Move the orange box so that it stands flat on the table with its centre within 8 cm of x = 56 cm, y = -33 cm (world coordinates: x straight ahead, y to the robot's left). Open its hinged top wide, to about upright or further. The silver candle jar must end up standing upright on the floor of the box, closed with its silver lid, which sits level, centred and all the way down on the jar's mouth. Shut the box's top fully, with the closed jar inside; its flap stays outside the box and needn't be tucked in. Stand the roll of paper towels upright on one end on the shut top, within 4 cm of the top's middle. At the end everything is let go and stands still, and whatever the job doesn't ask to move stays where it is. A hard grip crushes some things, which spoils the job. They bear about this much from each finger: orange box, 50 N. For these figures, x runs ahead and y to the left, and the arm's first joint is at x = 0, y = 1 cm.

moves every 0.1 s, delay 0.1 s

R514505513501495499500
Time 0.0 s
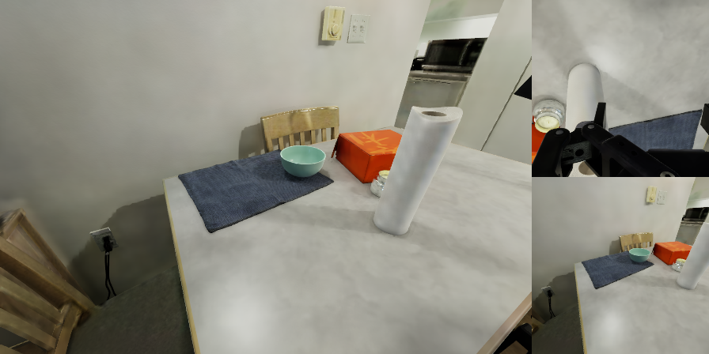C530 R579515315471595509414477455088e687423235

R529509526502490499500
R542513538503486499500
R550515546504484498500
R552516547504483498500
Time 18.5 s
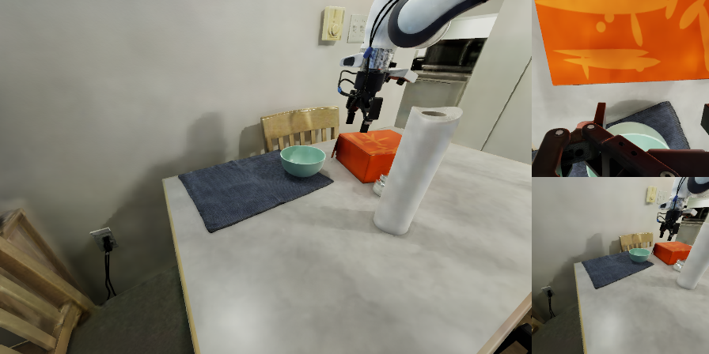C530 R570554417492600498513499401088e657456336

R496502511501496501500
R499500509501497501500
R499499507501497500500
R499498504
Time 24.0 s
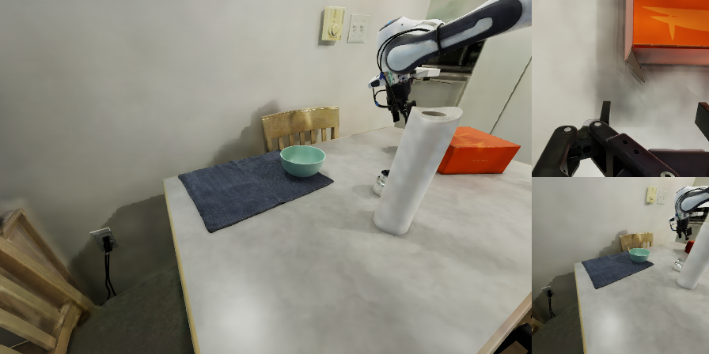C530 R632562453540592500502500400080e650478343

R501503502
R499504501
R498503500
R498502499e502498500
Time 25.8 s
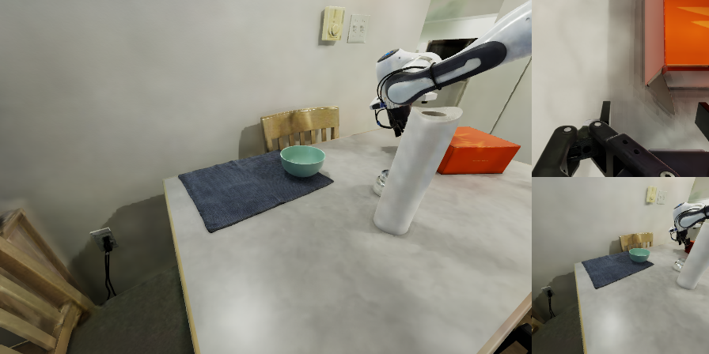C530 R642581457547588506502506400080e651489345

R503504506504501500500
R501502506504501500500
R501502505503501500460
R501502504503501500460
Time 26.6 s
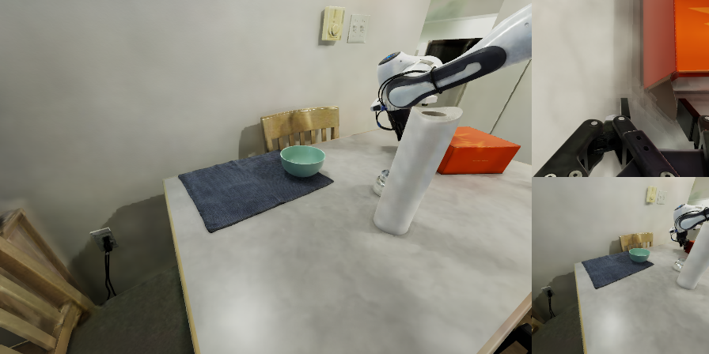C530 R643582459547588508501509400044e651490345

R500500498500500500461
R501500498500500500470
R501499499499500500479
R502498498499500500489
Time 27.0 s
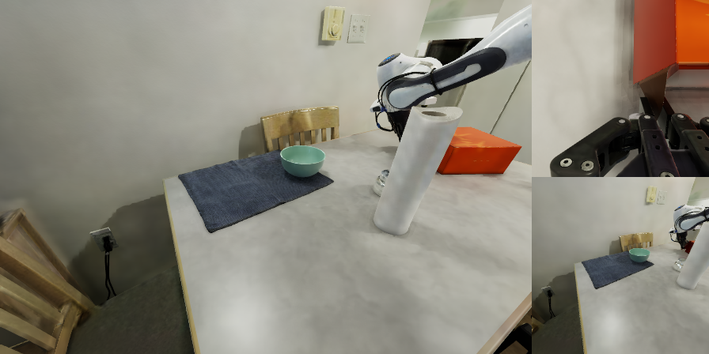C530 R643583459547588509501509400008e651490345

R502498498
R502498498
R501498498
R500498498
R500498498
R500498498
R500498498
R500498498
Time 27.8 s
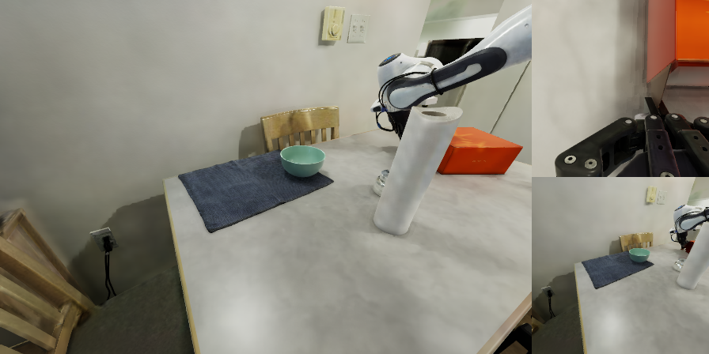C530 R643583459547588509501509400003e652490345

R499498498
R499498499
hold
hold
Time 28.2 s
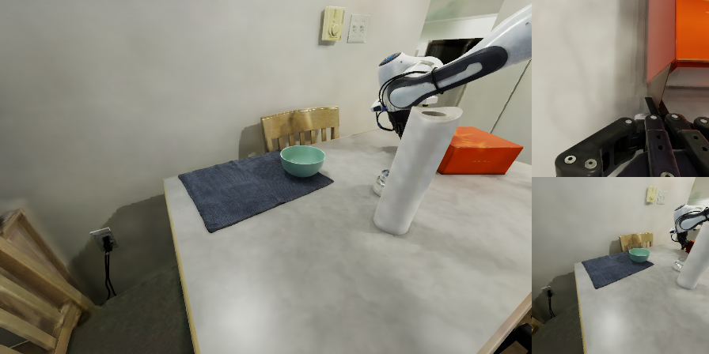C530 R644582459547588508501509400003e652489345

hold
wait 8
R499481504509500501498
R499462508517500501498
R500443507524500501498
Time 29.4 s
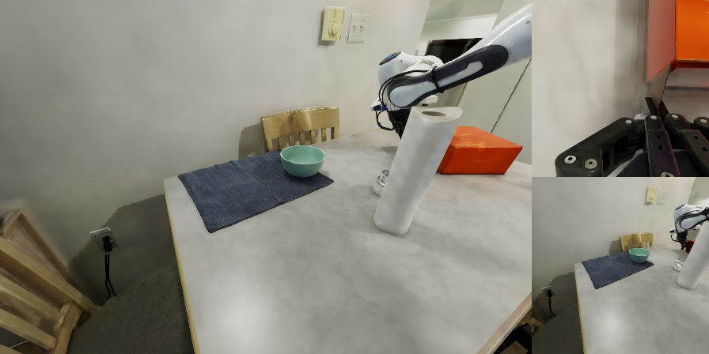C530 R643581460546588510501511401003e652487345

R505431500528500499498
R508428486528500499498
R510430474528500498498
R511433462527500498498
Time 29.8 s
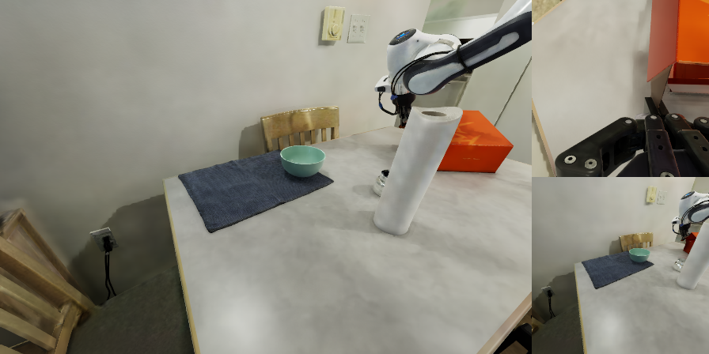C530 R641562465545583533500537407003e658467341

R511436453527500499498
R511439445527500499498
R511442438528499500498
R512448431528499500498
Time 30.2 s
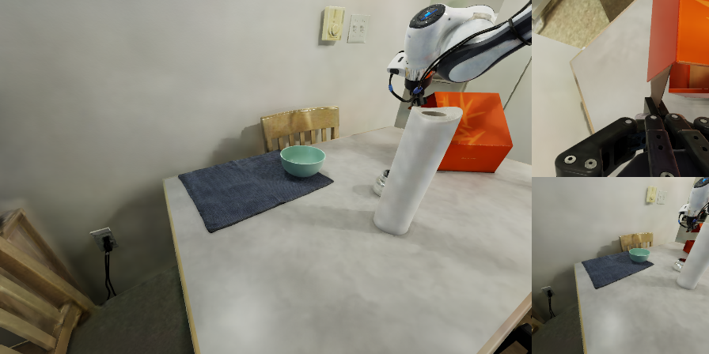C530 R641542458546571554500560420003e660445328

R512454425527499501498
R511464426524499501498
R509472429522499502498
R507477436520499502498
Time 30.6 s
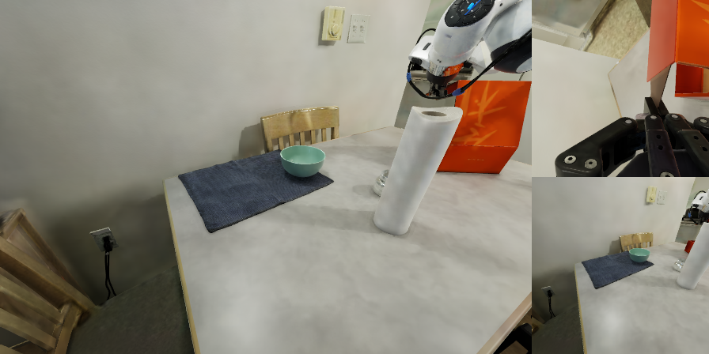C530 R642529441547554570501579438003e659429311

R506482440520499501498
R506485443520499501498
R504488448519499501498
R502491460515499501498
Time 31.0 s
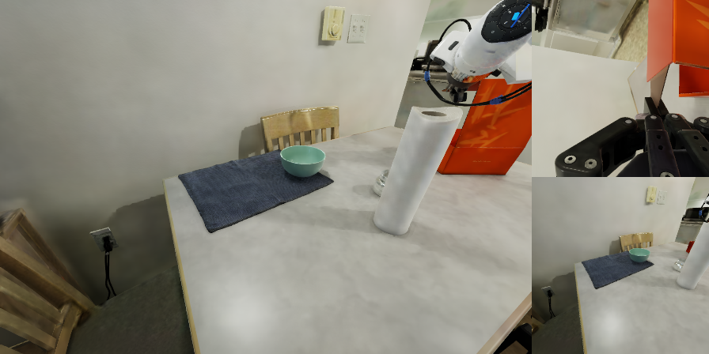C530 R644525426547541579500589454003e657421298

R501493466513499501498
R500495472512498501498
R500497475511498501498
R499499478510497501498
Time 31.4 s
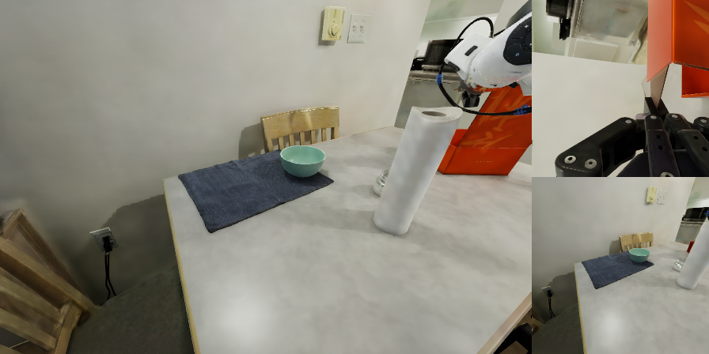C530 R644523417548531582500594465003e656419291

R498499481508497501498
R497499484507497501498
R497499485506497501498
R497499486506497501498
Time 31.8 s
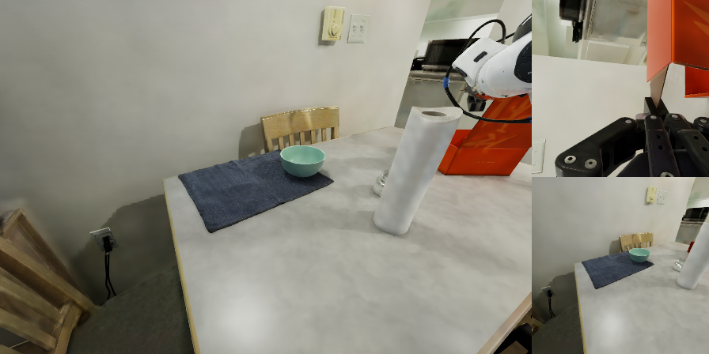C530 R645523412548525584500596471003e655418289

R497499487506497501498
R497499489506497501498
R496499492504497501498
R496499495503497501498
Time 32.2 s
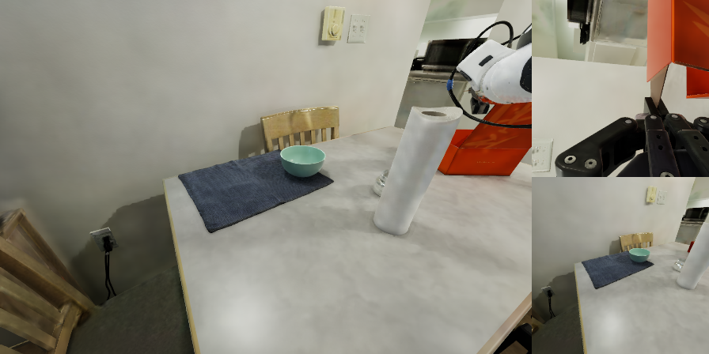C530 R645523409548522585500597475003e654418288

R496499497502497501498
R496499497502497501498
R495499498502497501498
R496498498502497501498
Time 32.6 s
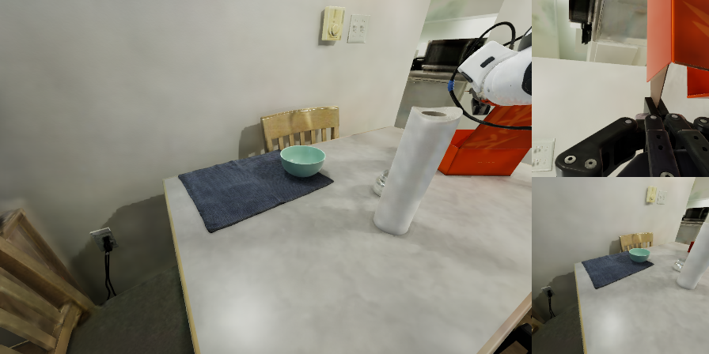C530 R645523408548521585500597476003e654418288

R496499499
R496499499
R497499500
R498500500
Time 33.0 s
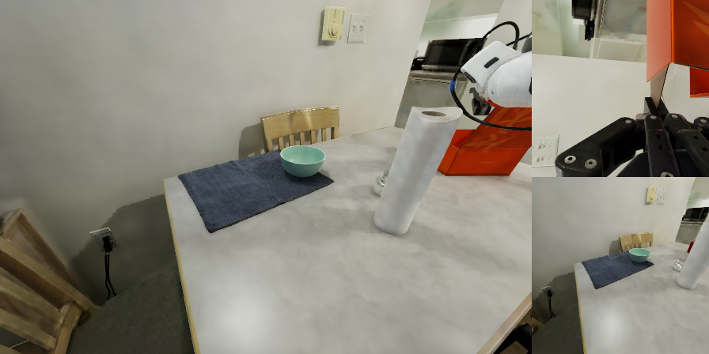C530 R644523408546520587500598478003e654418287

R499500501
hold
hold
hold
R500501501499500500540
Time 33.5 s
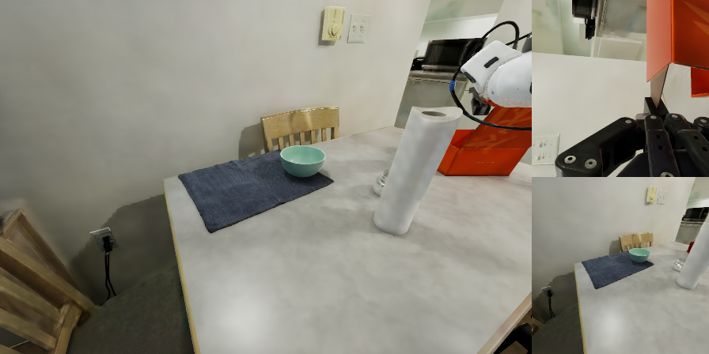C530 R644523408545519587500598478003e654418287

R499501501499500500540
R492501501499500500540
R486501501499500500540
R478503500497503502540
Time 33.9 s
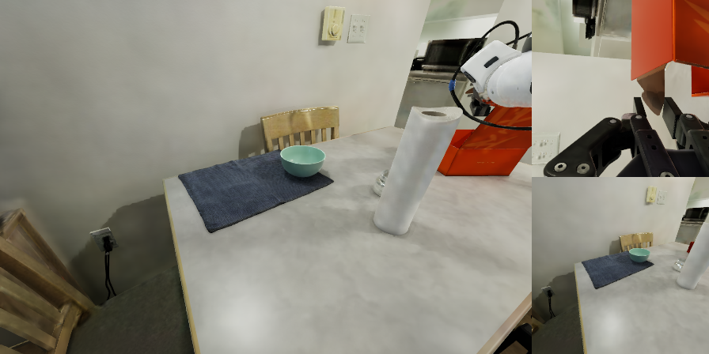C530 R643523408545519587500598478028e654418286

R473505500495507505540
R476509499491513509540
R479513499488516512537
R484518500485519515529
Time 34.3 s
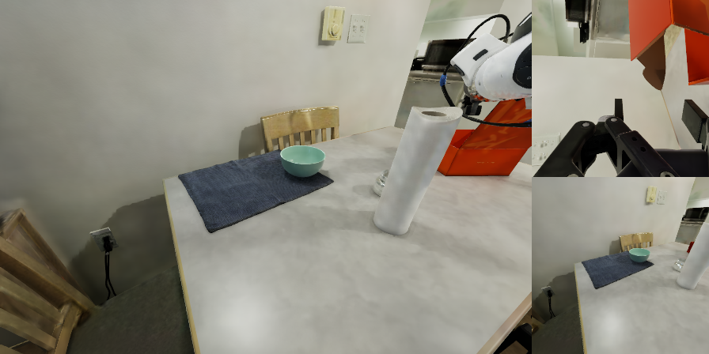C530 R637522406548524584493597476064e653418286

R487521500484520516520
R488523501483520516511
R487524500483520517500
R486524500483520517500
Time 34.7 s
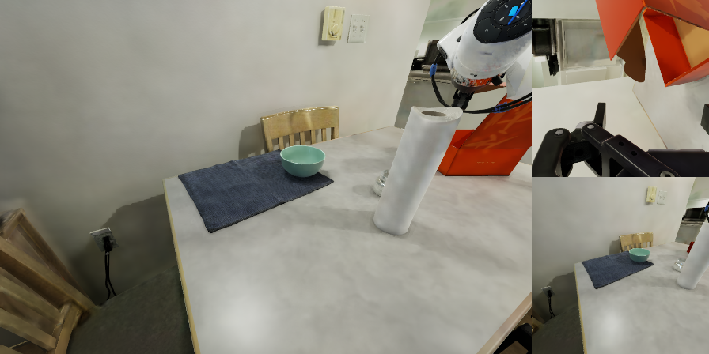C530 R634524405557542570472591468088e652418287

R486524499483520517500
R486524499482519517500
R486525499482519517500
R487524499482520517500
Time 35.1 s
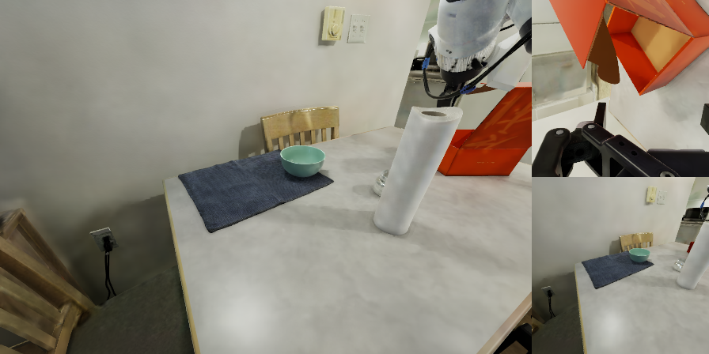C530 R630527404560561553450579465088e652419291

R488524498482520517500
R485526496481520517500
R481529494481520517500
R476532492481520517500
